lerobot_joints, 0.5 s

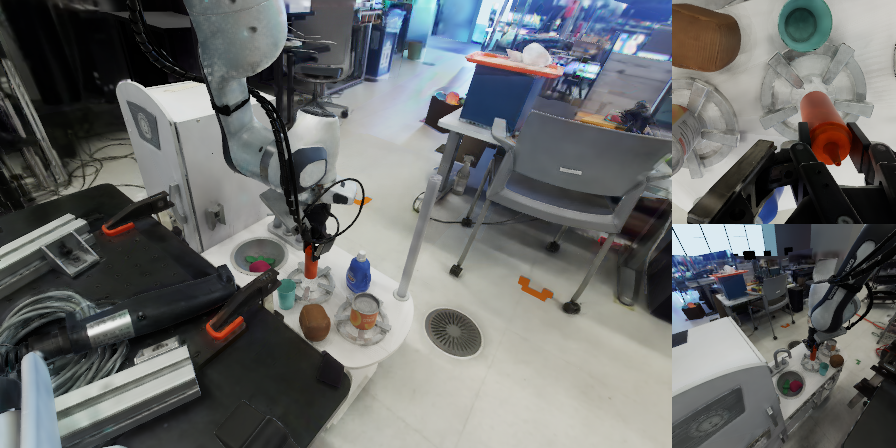R joints 4 71 0 -90 -1 161 18, 614 42 125, 0 0 -100, 21 98 0, 33. Camera 176 -353 668, 64 48 -61, 65 -75 9
{"j1.pos": 4.1, "j2.pos": 70.8, "j3.pos": -0.5, "j4.pos": -90.0, "j5.pos": -1.4, "j6.pos": 161.2, "j7.pos": 17.6, "grip.pos": 38}

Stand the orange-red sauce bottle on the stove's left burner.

{"j1.pos": 4.0, "j2.pos": 71.8, "j3.pos": -0.3, "j4.pos": -88.5, "j5.pos": -1.4, "j6.pos": 160.8, "j7.pos": 17.3, "grip.pos": 0}
